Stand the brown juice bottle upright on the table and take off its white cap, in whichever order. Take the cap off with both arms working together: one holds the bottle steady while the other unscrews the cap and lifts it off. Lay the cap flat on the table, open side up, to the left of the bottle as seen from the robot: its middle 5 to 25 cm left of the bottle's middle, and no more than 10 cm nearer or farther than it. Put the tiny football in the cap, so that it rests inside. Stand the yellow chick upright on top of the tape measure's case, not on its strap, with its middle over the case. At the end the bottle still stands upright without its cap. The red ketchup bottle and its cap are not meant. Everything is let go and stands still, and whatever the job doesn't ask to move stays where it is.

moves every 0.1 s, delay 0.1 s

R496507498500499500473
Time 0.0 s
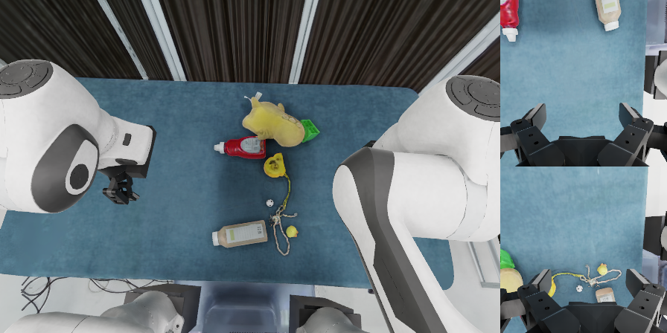C569 R556642290499600499489499401085e547556173 L435644299501600498492498400085e422556183

R492514497499497500473
R481531494499494499477
R475542492498492499487
R468554490498491499500
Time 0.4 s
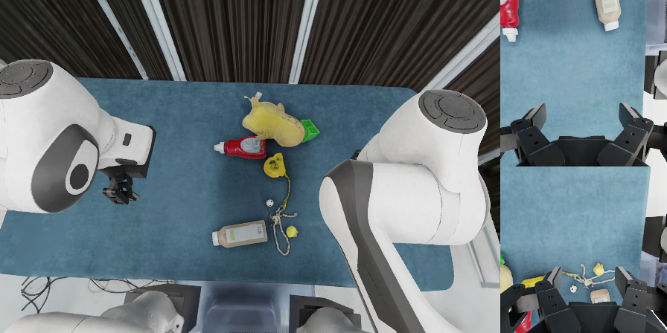C569 R550653287501600496498496400058e548555176 L435644299501600498492498400085e422556183

R468556490498490500500
R466556490497490500500
R467556490497490500500
R469552492498491499500
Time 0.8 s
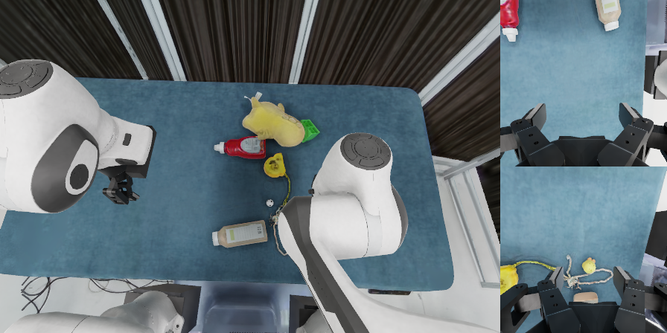C569 R536676282502600492513492401058e549551187 L435644299501600498492498400085e422556183

R471549492498491500500
R480533494498494500500
R487521498499497500500
R495506501
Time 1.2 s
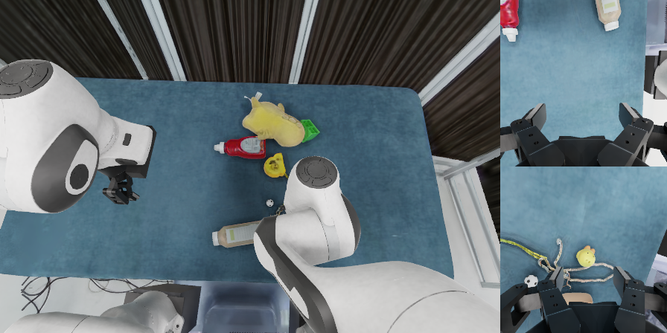C569 R528690280504599489522489403058e547548202 L435644299501600498492498400085e422556183

R497502500
hold
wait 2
R501508499
R501516498
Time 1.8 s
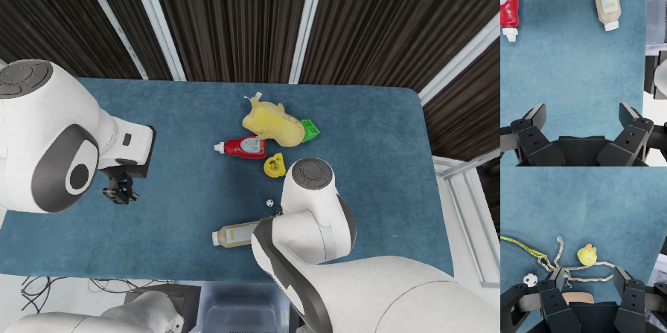C569 R527692279504599489523489403058e546548207 L435644299501600498492498400085e422556183

R502533496
R502543496
R502538498
R501526500
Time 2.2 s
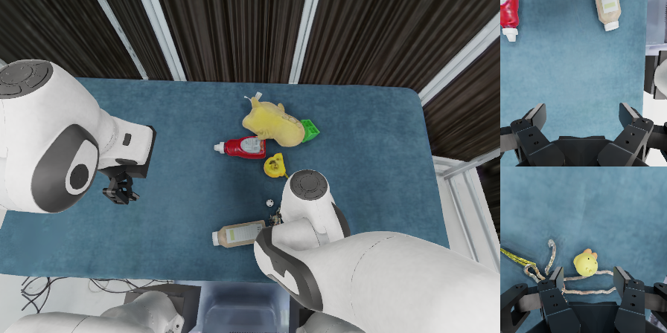C569 R527707277504599489523488403058e545549219 L435644299501600498492498400085e422556183

R501512501
R500508500
R500505500
R500502501
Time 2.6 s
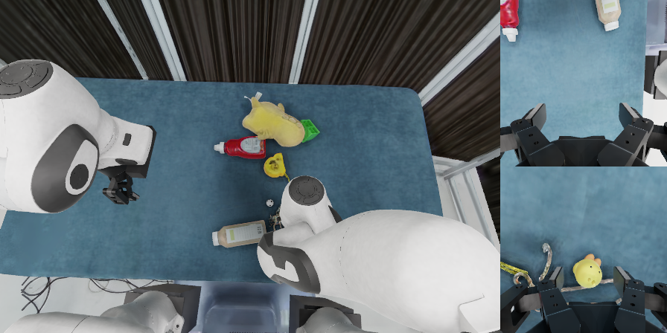C569 R528710277504599489523489403058e544551228 L435644299501600498492498400085e422556183

hold
hold
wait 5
R501500499500500501460 L501501499
R501499499500500501460 L502502499
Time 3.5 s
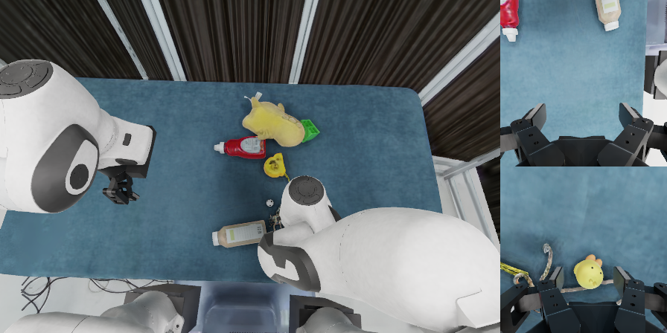C569 R528710277504599490522489403056e544551228 L435644299501600498492498400085e422556183

R501499499500500500460 L506505498
R500499499500500500460 L509506497500499500500
R500492499500500500466 L512508496499498500500
R500485500500500500469 L511508495
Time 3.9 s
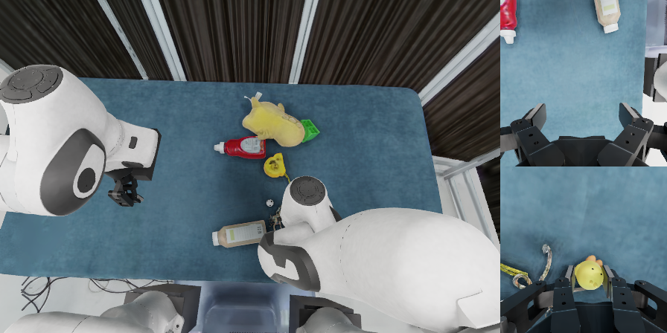C569 R528710277503599490522489403031e544551226 L437646298501600497493497400085e422556183

R499467503500499500469 L512509496499498500500
R497456506500498500469 L512510496
R492464528499495500490 L515512495499498500500
R487480548499493500490 L518514494
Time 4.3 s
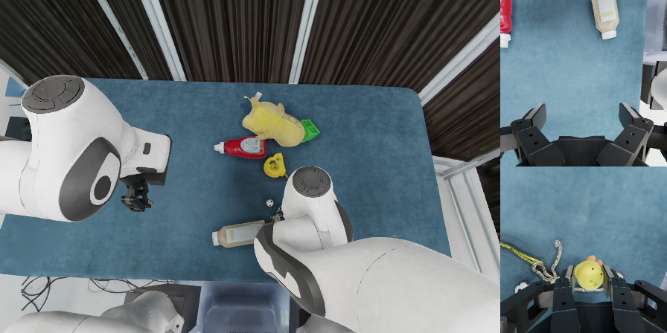C569 R527695282504600491526490404031e545549217 L442650295501600495496496400085e422556184

R485498563498492500490 L527522490499496500500
R487501562499492500490 L535528487498495500500
R486497559499492500490 L543535483497495500500
R485497559499492500490 L547537483497494500500
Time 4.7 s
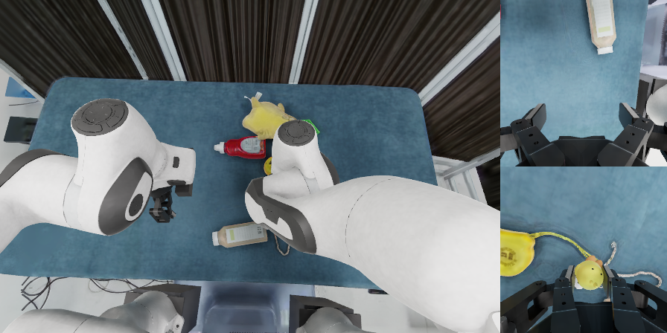C569 R521694308504600491538490408031e544552232 L455661289501600492502492400085e423554188

R487498556499492499490 L548538483497493500500
R489499551499493499490 L548538482497493500500
R492498533499495500490 L544534484497494500500
R495498521 L540531485498495500500
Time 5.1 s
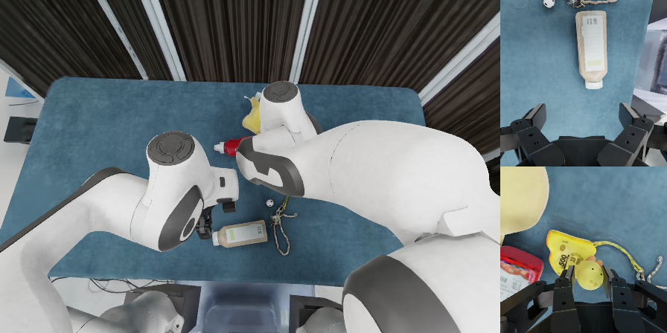C569 R516694329506599491546489412031e543558245 L474676281502599488512488401085e427551198

R498499506 L528521491499496500500
L518513495
L507504499
L503501500
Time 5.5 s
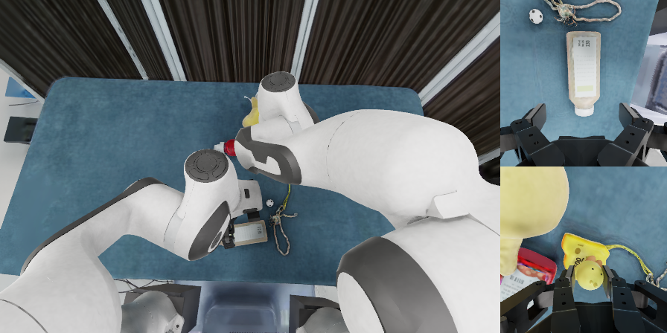C569 R516694331505599491547489412031e543559248 L482682278502599487515487402085e430549206

hold
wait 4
R500505500 L501507499
R500510500 L501513498
R500516501 L501529495
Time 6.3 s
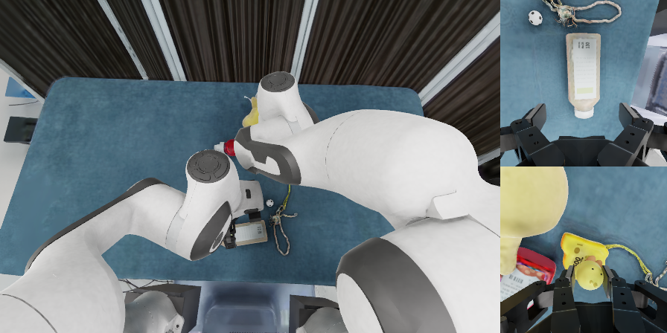C569 R516695330506599490547489412031e543559248 L483684278502599487515487402085e431549209

R500519502 L501540494
R500513501 L501551492
R499508501 L502555493
R499502501 L501541496
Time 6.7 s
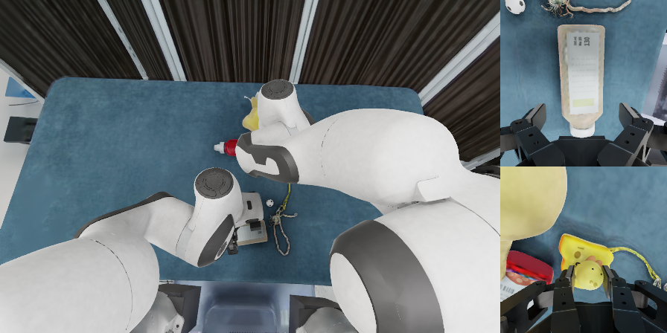C569 R516700330505599490547488412031e543562252 L483701275502599487515486402085e437549224

R500502501 L501525499
R500502501 L500508501
R500502501 L500505500
L499504500
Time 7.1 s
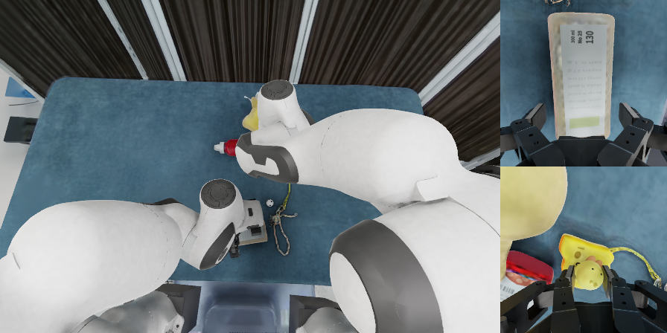C569 R516701330506599490547489412031e543562252 L484711274502599487515487402085e442552238

L499501500
hold
hold
hold
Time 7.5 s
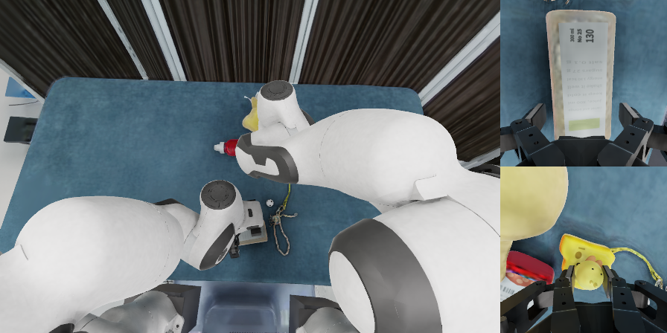C569 R516701330506599490547489412031e543562252 L483712274502599487515487402085e442553239

hold
hold
hold
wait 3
R500499500500499500533 L500500500499500500460
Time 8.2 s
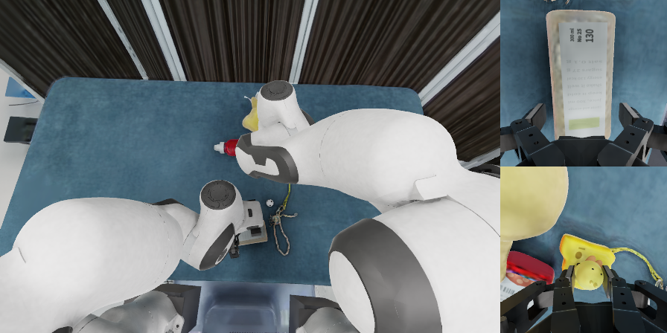C569 R516701330506599490547489412031e543562252 L483711274502599487515487402085e442552239

R500499500500499500533 L500500501499500500460
R500492500500500500533 L501500501500500500460
R500485500500500500524 L501500501500500500460
R500474499500500500515 L500495500500500500460
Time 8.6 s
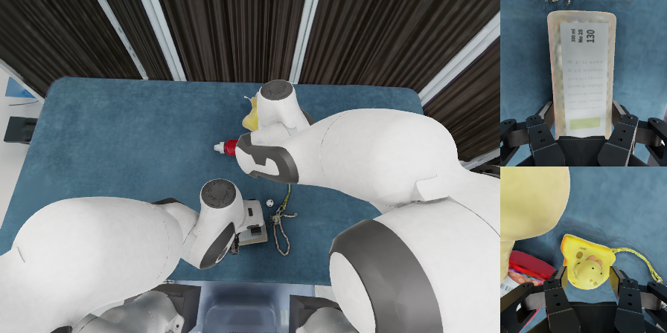C569 R516700331506599491547489412054e543561251 L483711274502599487515486402063e442552238

R499468498500501500506 L500489500500500500460
R498473496500502500500 L499474502499492497460
R496480494500503500500 L499464505498485494460
R495489492500504500500 L497466509495474489490
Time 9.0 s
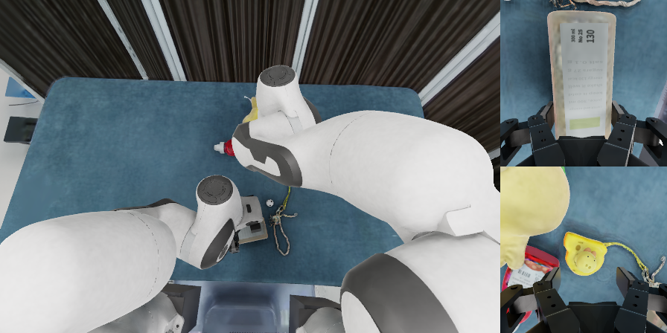C569 R515688330506599492544490411064e543557244 L483703276508599486526484405061e439550230

R495490493500505500500 L496474512492465486490
R495490492500505500500 L495482515489462484490
R494490492500505500500 L496482515486463484490
R493492491501506500500 L498481514483465484490
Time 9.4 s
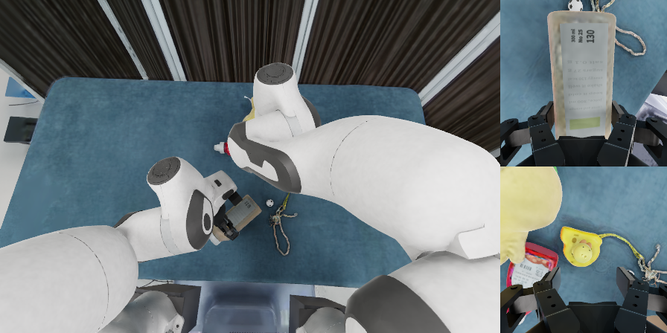C569 R513684328505600492537490408064e543555240 L481694281536592483567461436061e433548221

R493492492501506500500 L497482515481466485490
R489488488501510500500 L496485513478467486490
R485483484502514500500 L497487511475469486490
R476473474503522500500 L497490509472471485490
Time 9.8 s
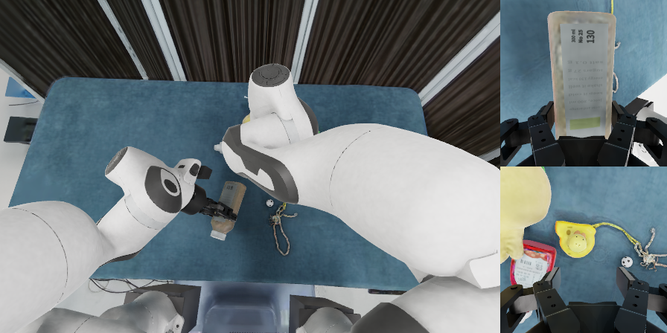C569 R509680325504600493525492404064e542553235 L479688285560578481576437484061e430548223

R470468467503528500500 L496491509471472485490
R466464463503531500500 L495493506469475486490
R465463462503533501500 L496494504467478486490
R464469462503532501500 L496497503465481486490
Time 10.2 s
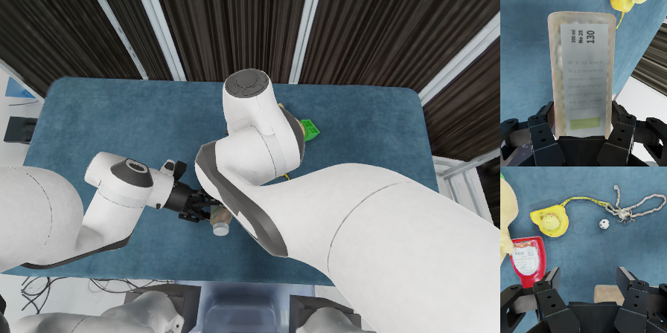C569 R496667313502600497483497402064e542550220 L478685287582554479557431544061e427550236

R465475461502531501500 L495499503464483486490
R465489463501529500500 L494500501462486486490
R467497465501527500500 L494499501461489486490
R471504469500523500500 L494499501464493487490
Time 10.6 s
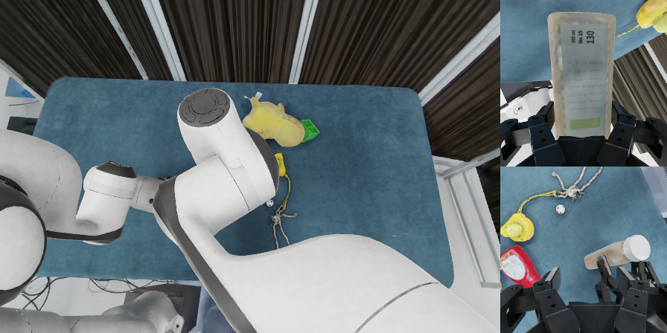C569 R479659296500600499437500423064e542548206 L475684286596521479527467591061e422559257

R473506472500519500500 L494499501467495488490
R483505481500513500500 L496499501477498491490
R488503488501508500500 L497499501486499494490
R496501496500503501500 L499498502493500498490
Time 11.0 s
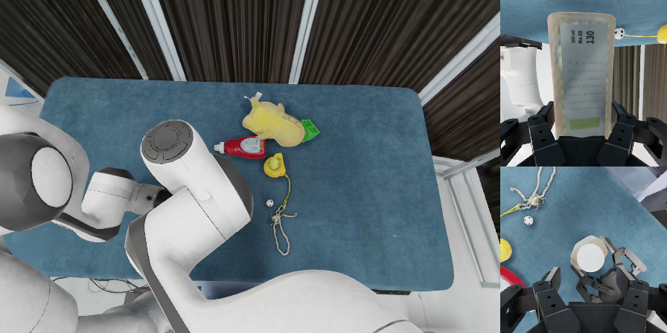C569 R471660288500600500422500438064e541549204 L474685286598502480520499598061e419567270

L499497501
hold
hold
hold
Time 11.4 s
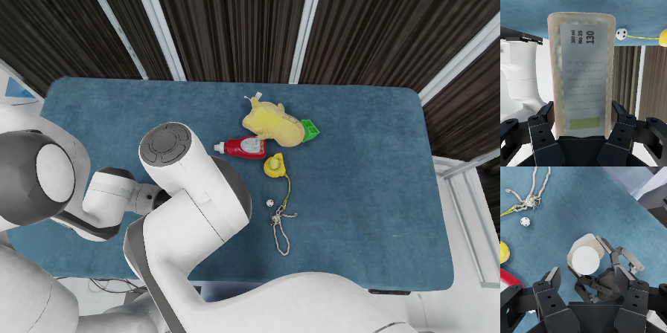C569 R471660287500600500422500438064e541549204 L474684286598501480520501598061e418568271

hold
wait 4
R500503500 L500501500
R501506500 L500503500
R501514500 L500507500
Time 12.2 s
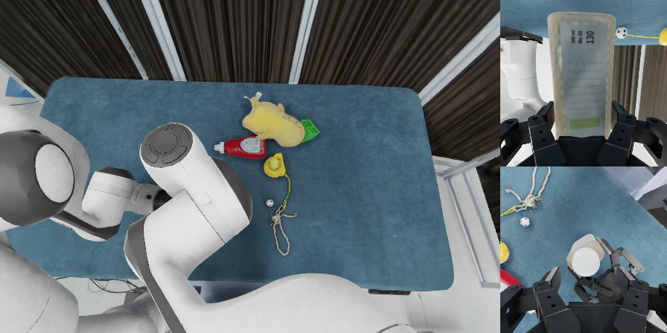C569 R471661287500600500422499438064e541549204 L473684286598500480520501598061e418568271

R500519500 L500510500
R500524501 L499512501
R500524501 L500511501
R500520502 L500509501
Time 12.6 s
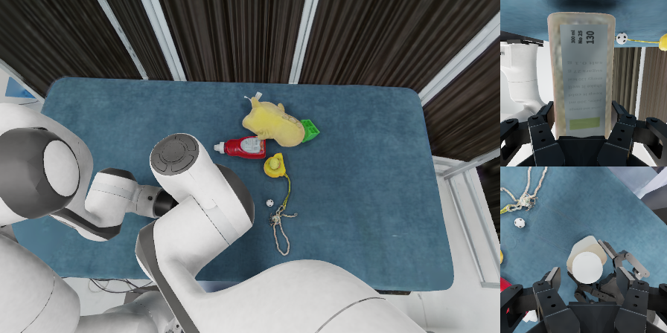C569 R471669287499600499422499438064e540549208 L473687286598500480520501598061e418571274

R499517502 L501506501
R499511502 L501503501
R500508501 L501502501
R500503501
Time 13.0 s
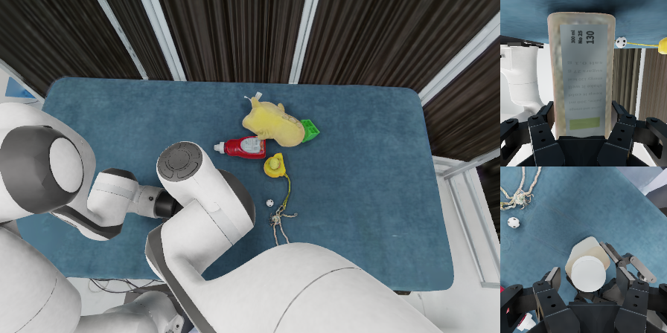C569 R471675287499600499422499438064e538549212 L473689286598500480520501598061e418572275

hold
hold
hold
hold
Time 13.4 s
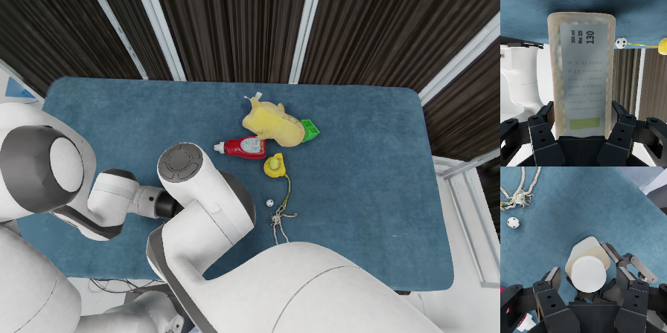C569 R471675287500600500422499438064e538549212 L473689286598500480520501598061e418572275

hold
R500500500500500499460
R500500499500500500460
R500500499500501500460
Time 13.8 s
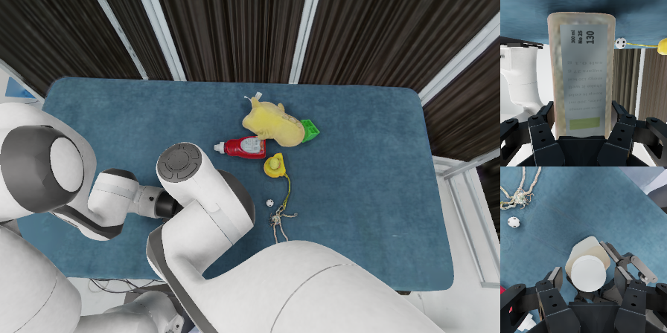C569 R471675287500600500422500438051e538549213 L473689287598500480520501598061e418572276

R500500499500500500460
R501500499500495500460
R500500499500489500463
R500500499500478500463
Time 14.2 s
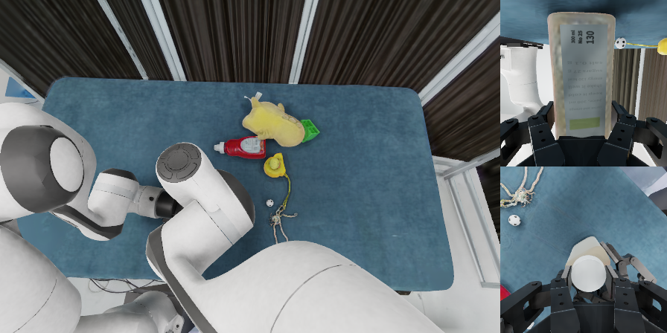C569 R471675287500600500425500434038e538549213 L473689287598500480520501598061e418572276

R500500499500469500463
R500500499500462500490
R500500499500458500490
R500500499499458500490
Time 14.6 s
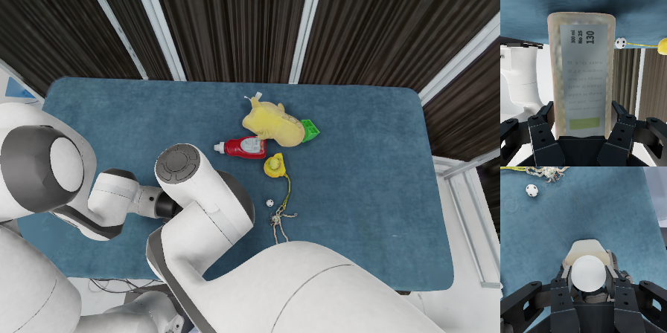C569 R471675287501600500474500403038e538549213 L473689287598500480520501598061e418572276

R500500500499458500490
R500499500499458500490
R501498500500458501490
R500497500500458501490
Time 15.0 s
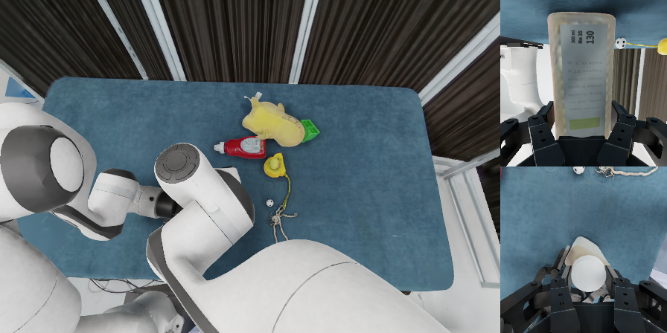C569 R471675287501600500538500408038e539549213 L473689287598500480520501598061e418572276

R500497500500458501490
R500496500500458500490
R500496500500458500490
R500497500500458500490
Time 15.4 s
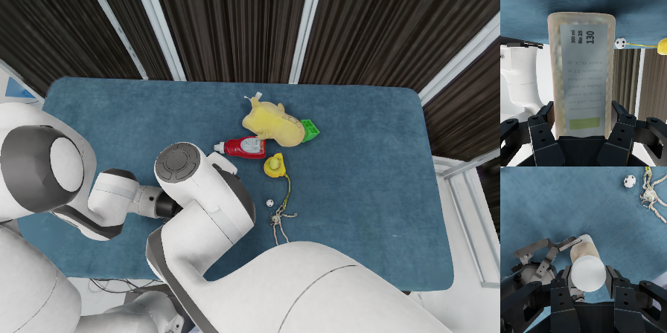C569 R471674287501600500586500449038e539549213 L473689287598500480520501598061e418572276

R500498500499458500490
R500491500499474500490
R500485500500490500490
R500485500500497501490
